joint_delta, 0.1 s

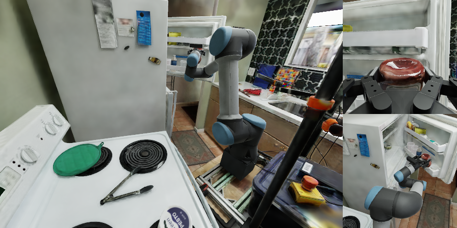R joints -195 -69 100 -225 -124 -8, 640 -181 506, 62 -76 20, -77 -64 0, 71. Camera -249 710 531, 72 -54 -45, -57 -82 6

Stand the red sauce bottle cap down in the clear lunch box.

R490522478492503494461
